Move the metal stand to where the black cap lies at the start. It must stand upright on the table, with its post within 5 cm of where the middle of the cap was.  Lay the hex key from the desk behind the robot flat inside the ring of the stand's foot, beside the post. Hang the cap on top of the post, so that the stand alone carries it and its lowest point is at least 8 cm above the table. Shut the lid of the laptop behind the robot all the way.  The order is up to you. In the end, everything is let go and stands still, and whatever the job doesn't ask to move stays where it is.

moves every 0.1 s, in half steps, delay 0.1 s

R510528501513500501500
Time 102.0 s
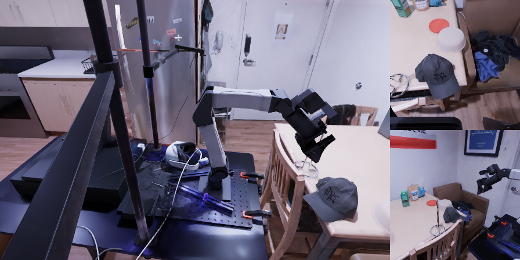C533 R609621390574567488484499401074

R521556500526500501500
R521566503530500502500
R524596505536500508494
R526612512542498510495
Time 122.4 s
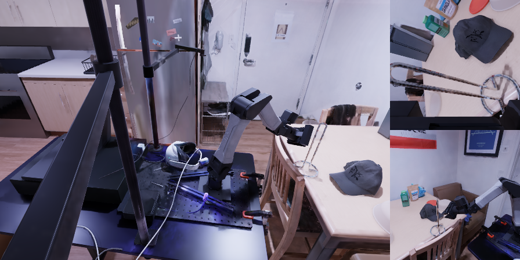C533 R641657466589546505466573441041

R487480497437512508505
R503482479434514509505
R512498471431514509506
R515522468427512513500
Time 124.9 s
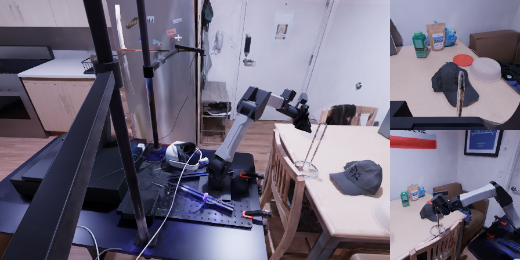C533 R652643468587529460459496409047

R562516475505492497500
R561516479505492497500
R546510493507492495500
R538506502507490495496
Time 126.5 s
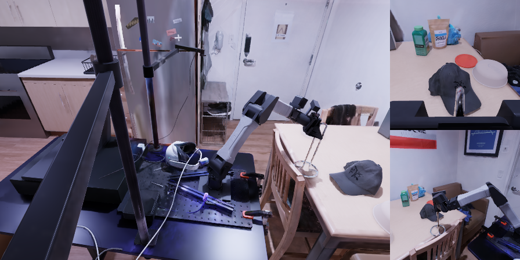C533 R664650461588531464464494407034

R520484504508498491500
R517484505507498492466
R510488504504498495466
R505494504503500497481
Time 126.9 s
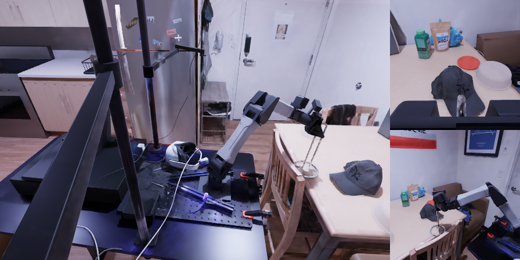C533 R666648461589529466465498406014

R500498500500500500494
R499498502500500500494
R499498502500500500494
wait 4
R500464500
R499430502
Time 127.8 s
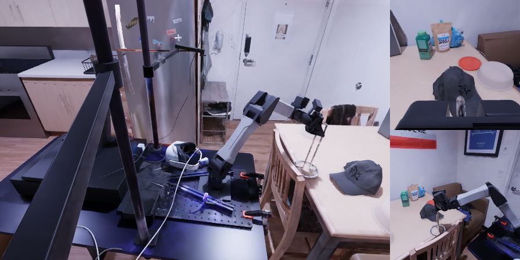C533 R666648461590529467465499406007

R500396494500496500494
R499368486501492496494
R496380465502478494494
R493390441502466494494
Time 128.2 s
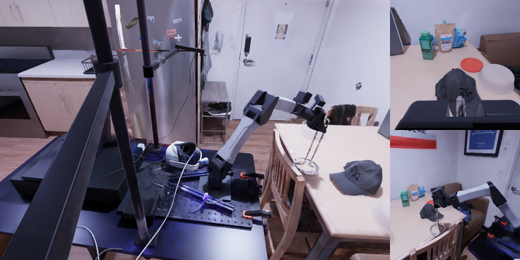C533 R668642463590532470469497405007

R491396423504456493494
R499398422506452487494
R507400437510446480494
R507404456511442478494
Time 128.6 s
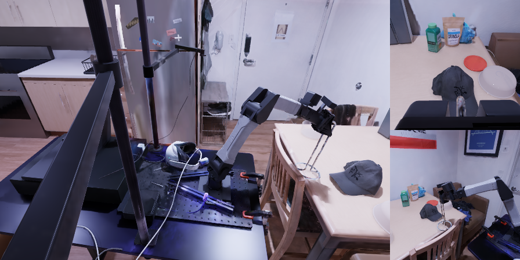C533 R667639447591539488489495401007

R504406469513438476494
R501406472511436475494
R499406470511434475494
R501404466510434474494
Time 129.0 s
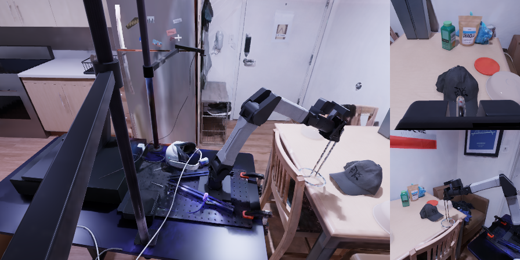C533 R668640437590541513515500401007

R499406465510434474494
R496410465510434474494
R496412468508434475494
R498416469505432476494
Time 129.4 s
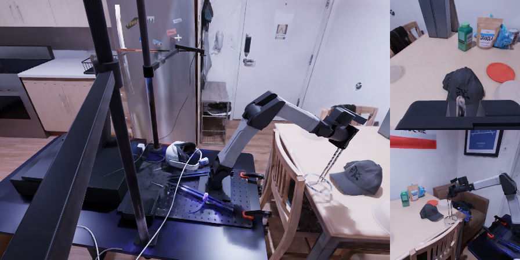C533 R669638427585539535536504407007

R504428469506432478494
R503454466505432483494
R495482463502432491494
R486500461503432497494
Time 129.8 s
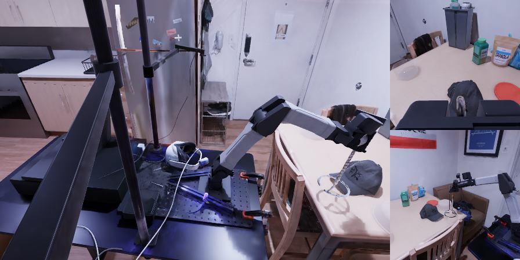C533 R674630415574530561563501423007

R478524473503438500494
R472534486504448501494
R466528502506460502494
R467526516506472502494
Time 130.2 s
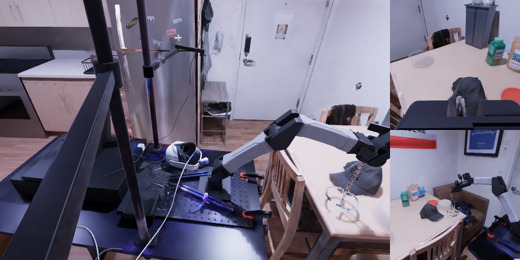C533 R676637408560531574577500437007

R470516522507480498494
R477506520507486495494
R484508515505490494494
R488500514504492493494
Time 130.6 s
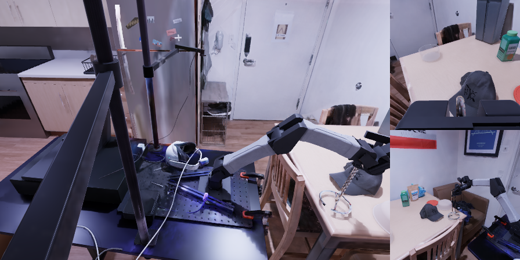C533 R672645409553532578582505443007

R494492510504492490494
R496490510502492489494
R496492510504492490494
R495500512505494491494
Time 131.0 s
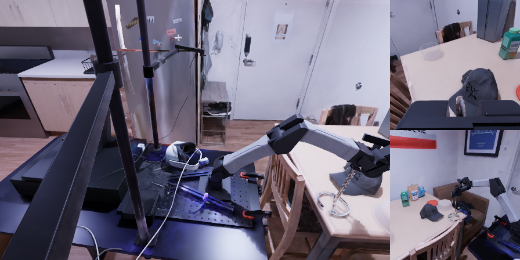C533 R673647409553532579582504443007

R492506512504494493494
R492504512504494495494
R492498509503496497494
R491498508
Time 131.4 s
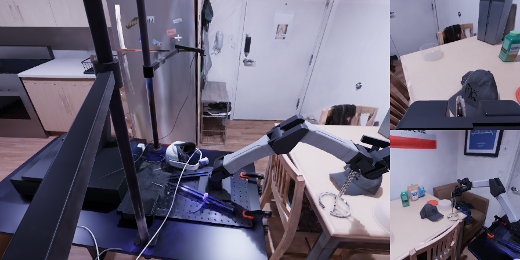C533 R673648409553530579583502444007

R491498508
R492498509
R491498508
R491498508
R490498505
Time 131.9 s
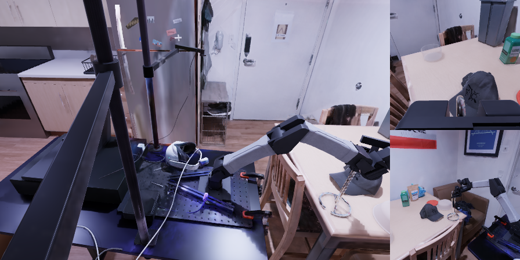C533 R673648410552528581584501446007

R492498503
R492500501
R493498499
R493498499
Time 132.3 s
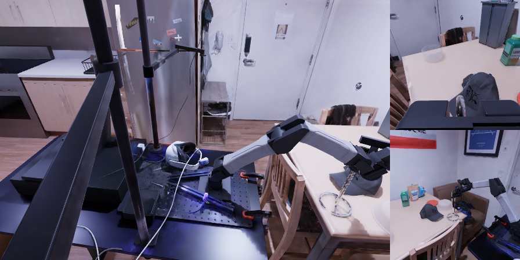C533 R672648410552527581584500446007

R494500500
R494498500
R496498499
R496498499
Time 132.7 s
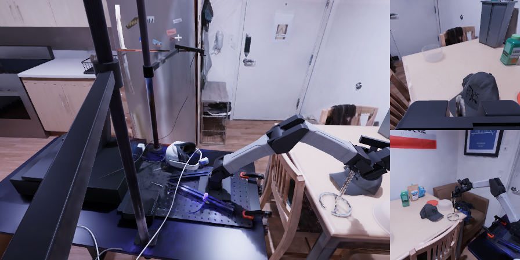C533 R672648410552528581584501446007

hold
hold
hold
hold
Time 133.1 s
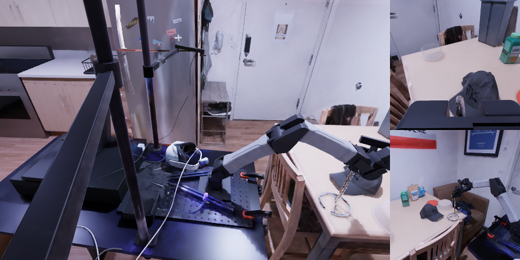C533 R672648410552529580584501445007

hold
R499498502502500501536
R499498502502500501536
R500498500502500501530
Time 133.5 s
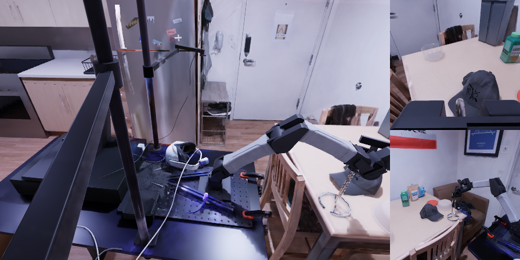C533 R671648410552529580583503445033

R504496498500500497509
R507494498
R508494499500498494500
R507494501500498494500
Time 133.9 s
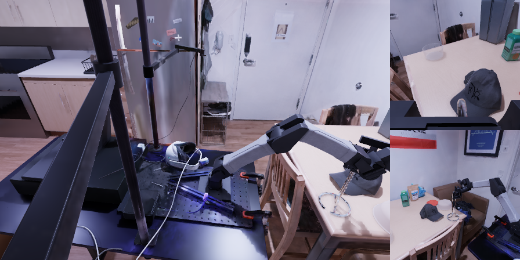C533 R671648410552530580583504445043

R507494498
R489484477
R471476454
R455468436
R458472442
R442476478498500499500
R428484522499500502500
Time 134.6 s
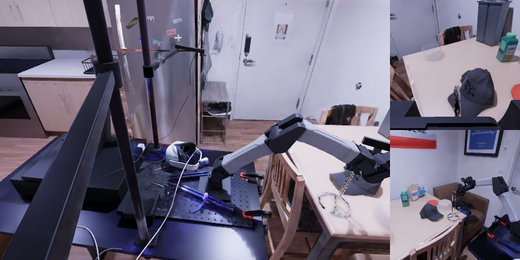C533 R666643399555529579582501443043

R414488547499500504500
R431478557497502497500
R448476556492504493500
R457480555492508493500
